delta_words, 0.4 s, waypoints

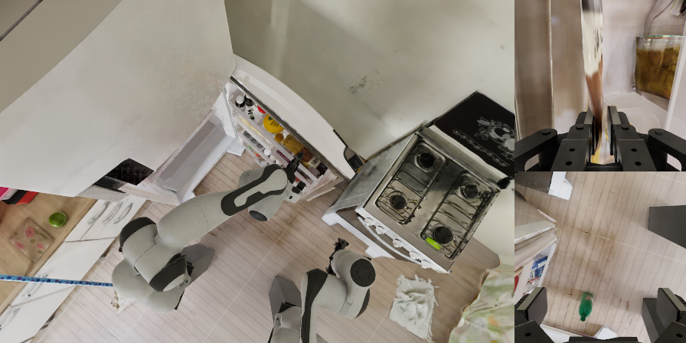R 281 1160 -110, 0 100 3, -36 3 -93, 85. L 169 1178 276, 51 45 73, -25 89 -38, 10. Camera 1475, 0 98 18, 100 0 0

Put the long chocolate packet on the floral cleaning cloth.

L left 120 up 8 near 54 tipnear 11 ccw 22 tipleft 4 close 1
